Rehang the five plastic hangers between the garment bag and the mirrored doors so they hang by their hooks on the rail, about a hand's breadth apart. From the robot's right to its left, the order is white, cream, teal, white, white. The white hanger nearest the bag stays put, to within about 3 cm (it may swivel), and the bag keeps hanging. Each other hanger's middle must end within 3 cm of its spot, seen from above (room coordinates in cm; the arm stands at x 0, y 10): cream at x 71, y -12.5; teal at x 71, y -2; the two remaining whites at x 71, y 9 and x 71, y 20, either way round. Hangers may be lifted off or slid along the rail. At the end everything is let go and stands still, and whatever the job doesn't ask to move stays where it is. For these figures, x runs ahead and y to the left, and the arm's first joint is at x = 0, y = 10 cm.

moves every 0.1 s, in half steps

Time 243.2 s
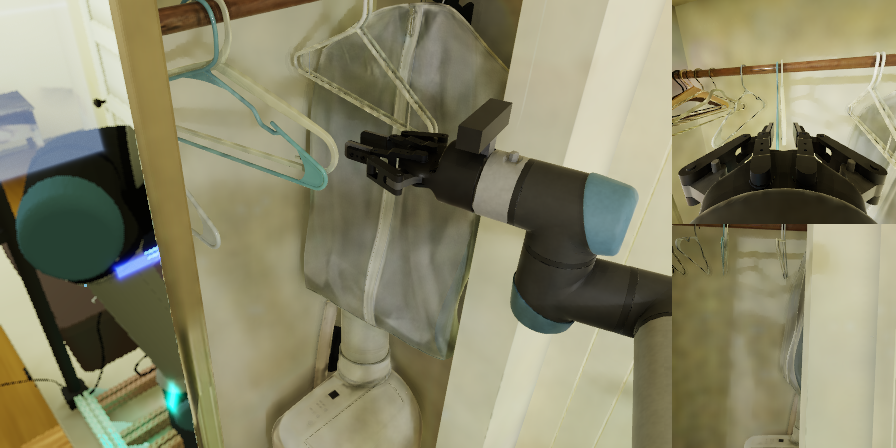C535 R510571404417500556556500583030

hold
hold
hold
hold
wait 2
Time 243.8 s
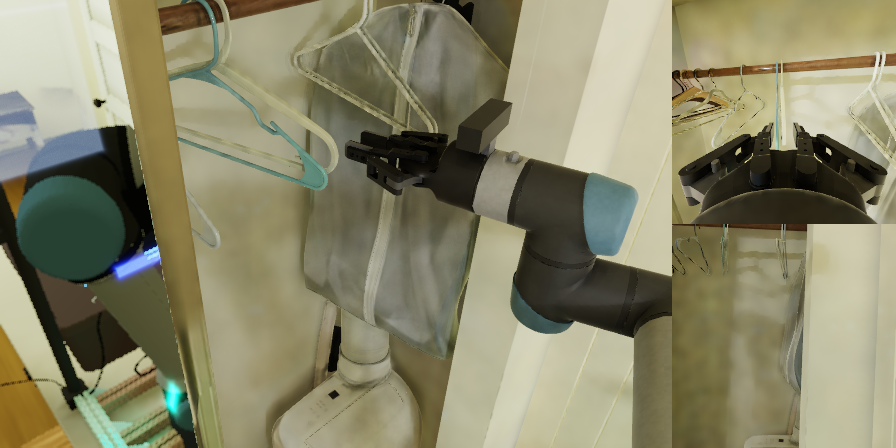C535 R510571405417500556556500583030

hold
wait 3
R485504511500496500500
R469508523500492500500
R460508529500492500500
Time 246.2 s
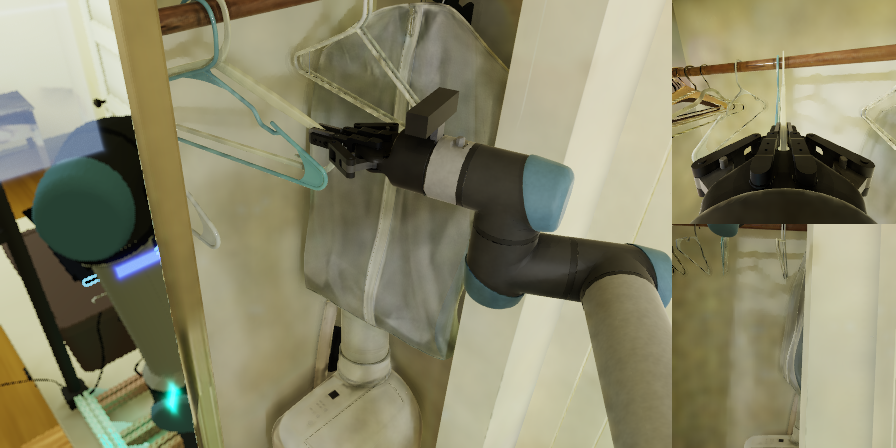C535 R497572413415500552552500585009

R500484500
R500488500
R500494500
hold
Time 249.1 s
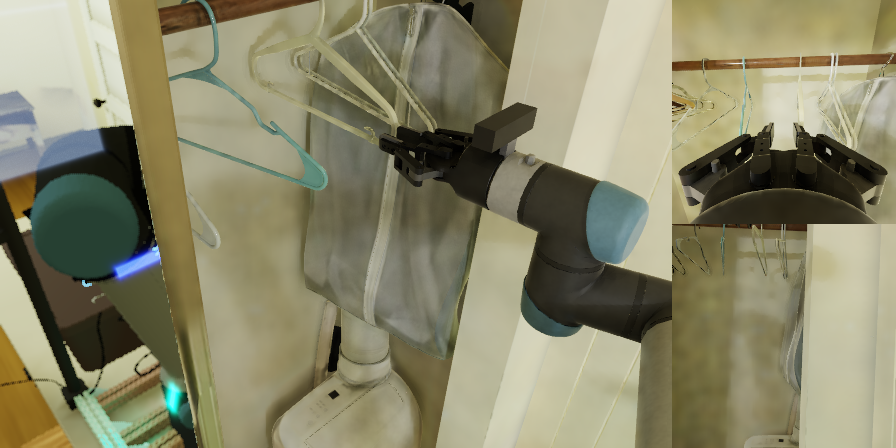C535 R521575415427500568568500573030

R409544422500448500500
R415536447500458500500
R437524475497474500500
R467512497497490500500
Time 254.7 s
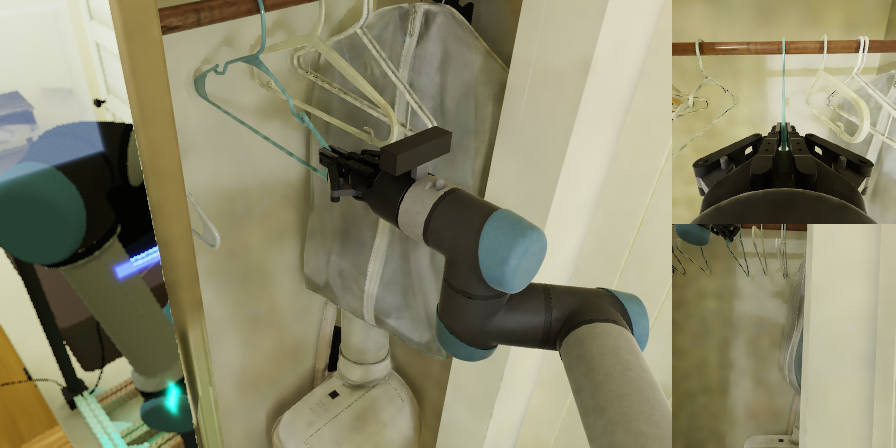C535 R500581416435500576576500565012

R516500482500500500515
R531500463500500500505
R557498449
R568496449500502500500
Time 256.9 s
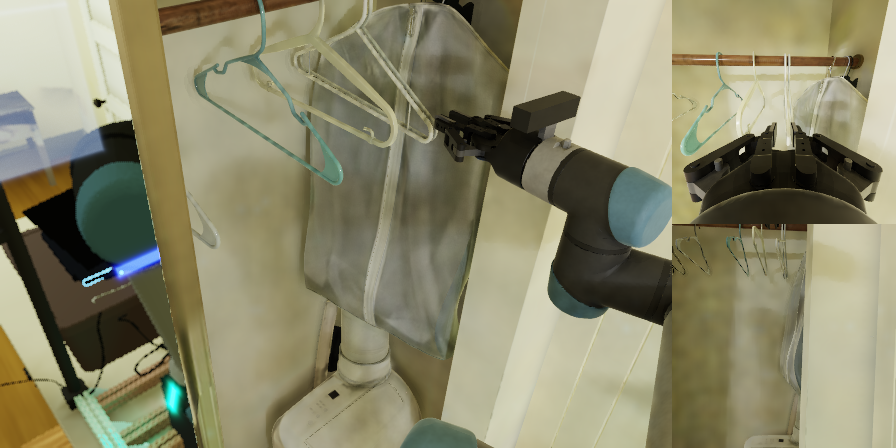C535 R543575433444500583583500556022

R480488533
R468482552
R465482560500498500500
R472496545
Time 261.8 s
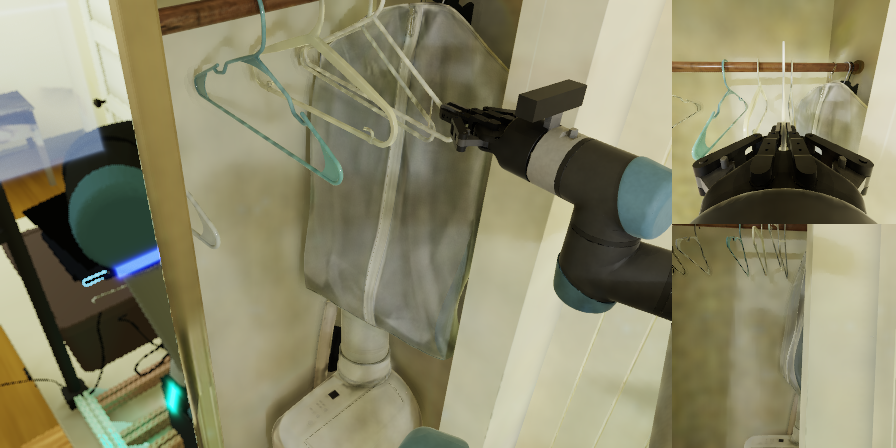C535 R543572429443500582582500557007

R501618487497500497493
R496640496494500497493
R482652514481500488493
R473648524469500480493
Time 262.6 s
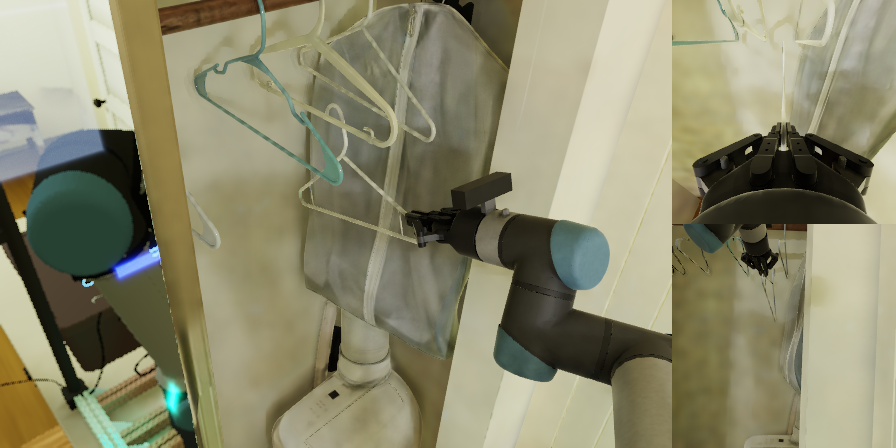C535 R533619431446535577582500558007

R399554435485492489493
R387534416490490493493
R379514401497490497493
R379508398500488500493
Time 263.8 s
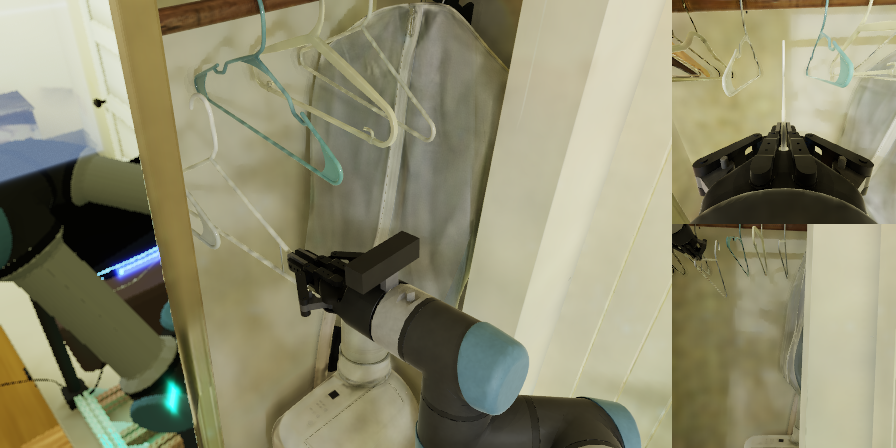C535 R490606390431510572572500569007

R512360478533500532493
R504358493521500522493
R488378513507500507493
R480404525
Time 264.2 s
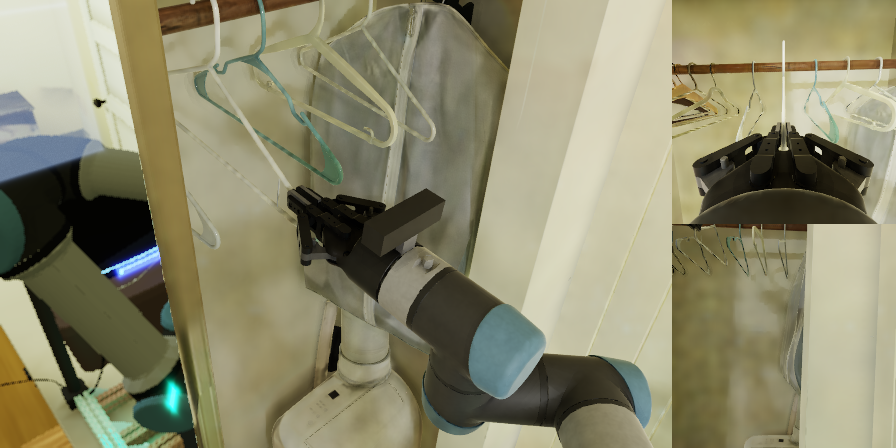C535 R491579388432487572572500569007

R462446541493500493493
R453468552490500491493
R462512539487500488493
R480538522488500489493
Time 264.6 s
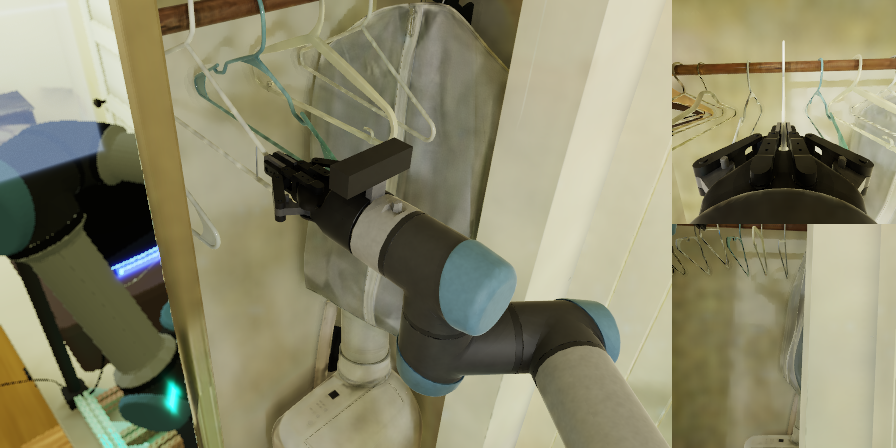C535 R484573395431494572572500569007

R497550503491500492493
R501542499494500495493
R503526497
R501514499
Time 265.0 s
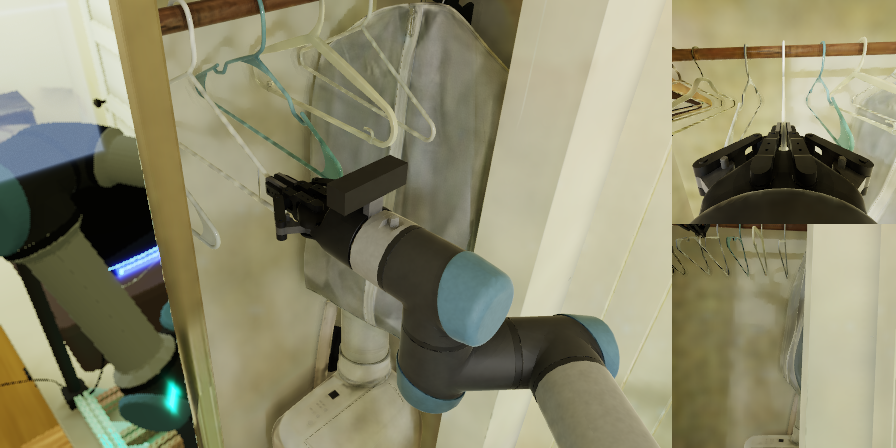C535 R484581396431500573573500569007

R500504500
hold
hold
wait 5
R500500500500500500540
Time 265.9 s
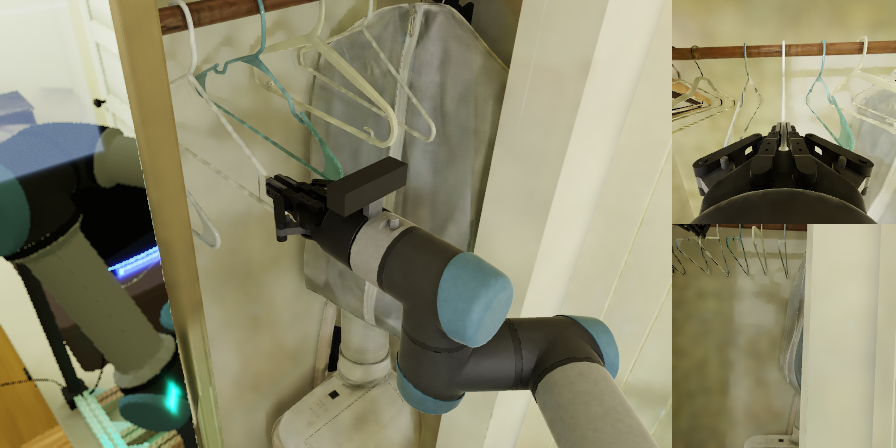C535 R484581396431500573573500569007

R500500500500500500540
R513500485500500500540
R527500470500500500540
R538500461500500500540
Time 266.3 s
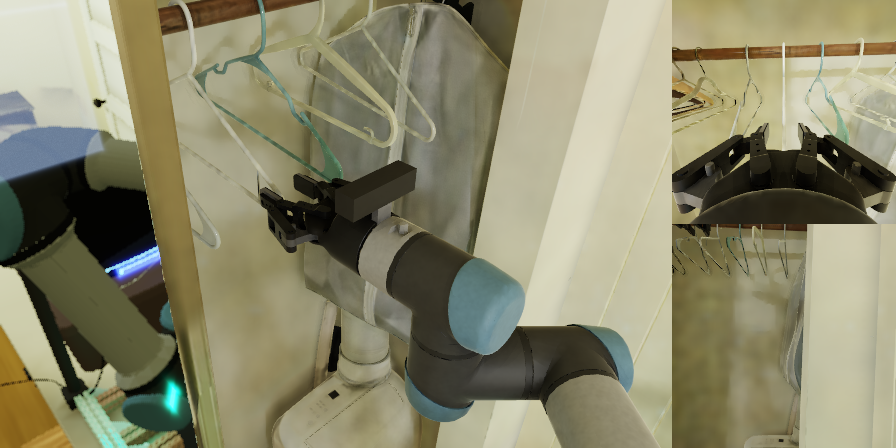C535 R486581393431500573573500569044

R536500463500500500540
R523500478500500500529
R509500490500500500517
R500500500500500500505
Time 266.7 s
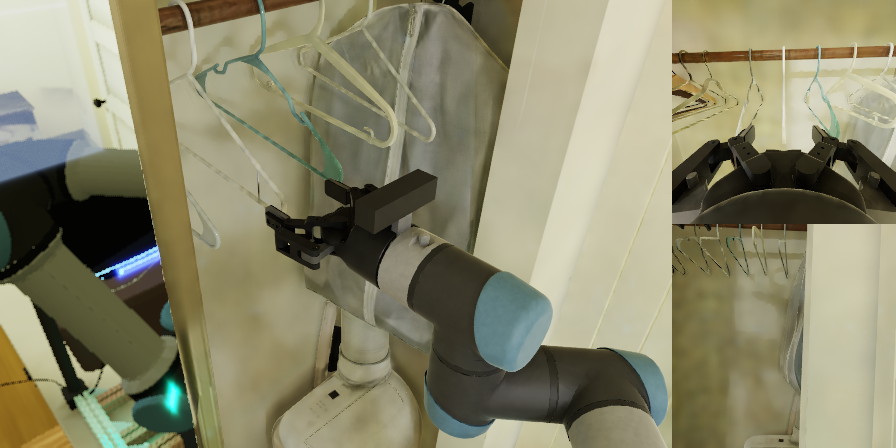C535 R491581389431500572572500569085

hold
hold
hold
hold
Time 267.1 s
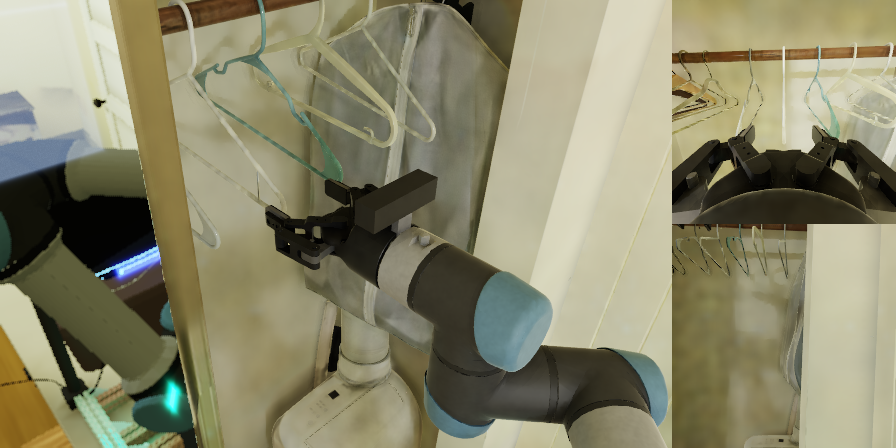C535 R491581389431500573573500569085

hold
hold
hold
hold
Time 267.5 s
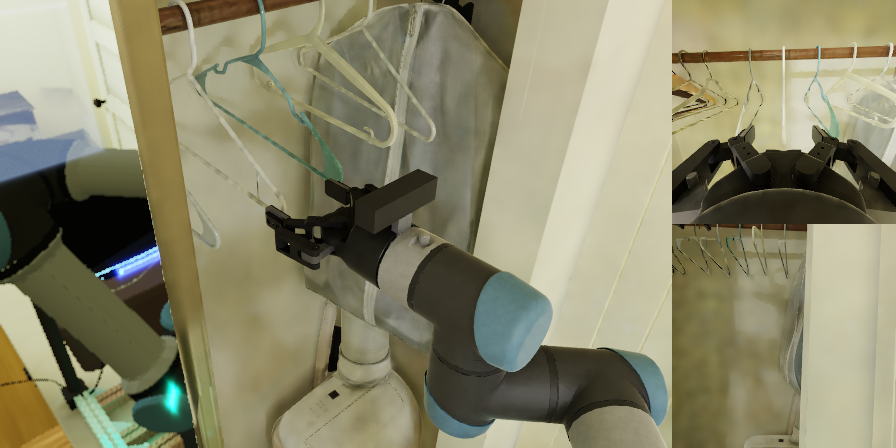C535 R491581389431500573573500569085

hold
hold
hold
hold
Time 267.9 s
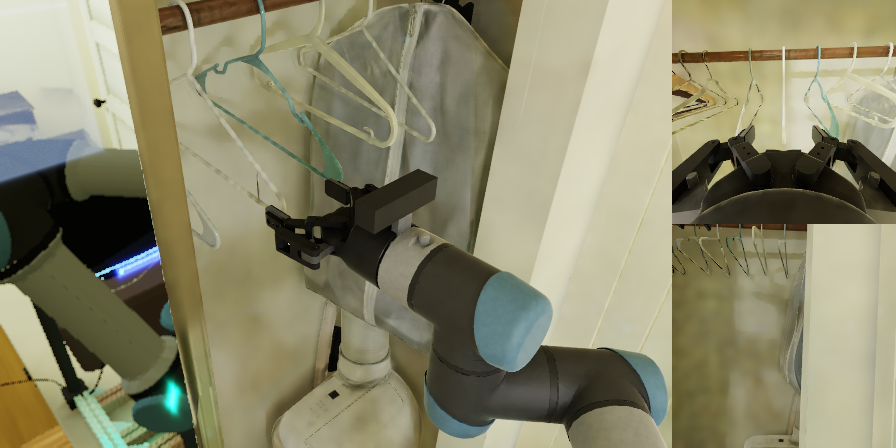C535 R491581389431500573573500569085

done
